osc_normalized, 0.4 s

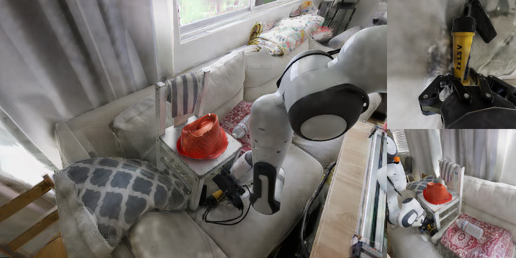R 478 88 49, 30 -7 -95, 93 -22 31, 48. Camera 272 534 900, 48 -54 -69, -78 -62 -6

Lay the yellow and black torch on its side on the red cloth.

[-0.020, 0.006, 0.030, 0.000, 0.005, 0.003, 0.99]
